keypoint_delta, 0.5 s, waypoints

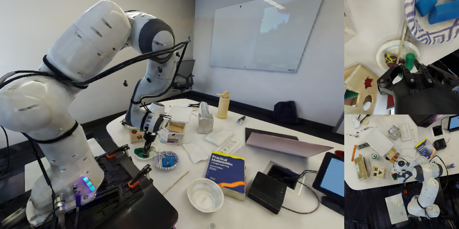R -181 601 678, -29 96 -4, -6 -6 -100, 39. Camera 631, -1 44 90, 100 2 0

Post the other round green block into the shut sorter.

R500500500498498461502503538
